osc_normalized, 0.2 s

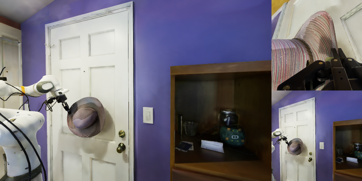R 356 319 -289, 39 -14 -91, 44 90 5, 5. Camera -148 -711 -84, 83 56 -2, 56 -83 -1

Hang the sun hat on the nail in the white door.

[-0.015, 0.161, -0.082, 0.011, -0.016, 0.029, 1.00]
